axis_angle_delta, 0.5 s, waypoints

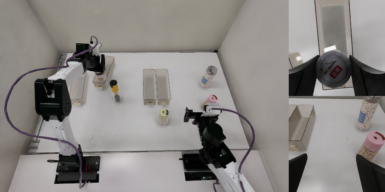R 227 -276 144, 100 -1 -7, -1 -100 -1, 97. L 528 248 116, 70 -21 -68, -25 -97 4, 60. Camera -131 -2 849, 52 -2 -85, -2 -100 1

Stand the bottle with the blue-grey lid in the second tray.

right position: 0.0 0.0 0.0
left position: -0.8 -0.5 -1.9; rotation: 0.51 -0.77 -0.39 2.2; gripper: 4.0
